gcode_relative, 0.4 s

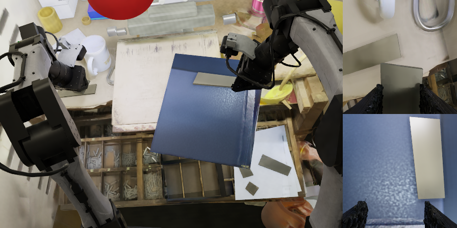R 366 -56 180, -1 52 -86, 97 -20 -14, 53. L 409 388 98, 36 -13 -92, -17 -98 7, 33. Camera -111 24 816, 51 11 -86, 7 -99 -8

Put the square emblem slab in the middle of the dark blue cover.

T1 G91 G1 X-32.7 Y-34.8 Z-6.6 A0.6 B1.5 C-1.9 S53.4
T2 G91 G1 X-17.8 Y-32.2 Z15.4 A0.0 B0.0 C-7.8 S0.0
